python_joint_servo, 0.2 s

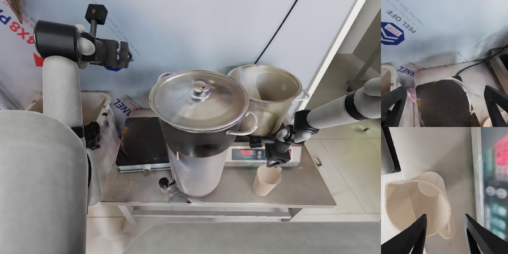R joints 59 170 39 -97 74 6 -32, 490 -255 162, 0 12 -99, 99 -16 -2, 42. L joints -16 19 18 -129 5 81 -32, 624 283 528, 85 -17 -50, -20 -98 0, 87. Torso joints 459. Base. Camera 65 59 787, 70 0 -71, 0 -100 0
right.servo_j([1.037, 2.961, 0.679, -1.689, 1.291, 0.111, -0.555])
right.gripper.move(0.042)
left.servo_j([-0.281, 0.331, 0.313, -2.256, 0.090, 1.416, -0.553])
left.gripper.move(0.087)
torso.move(0.459)
base.move(0.000, 0.000, 0.000)

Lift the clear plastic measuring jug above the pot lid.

right.servo_j([1.035, 2.961, 0.679, -1.682, 1.289, 0.111, -0.556])
right.gripper.move(0.043)
left.servo_j([-0.301, 0.335, 0.315, -2.256, 0.092, 1.435, -0.556])
left.gripper.move(0.088)
torso.move(0.453)
base.move(0.000, 0.000, -0.001)
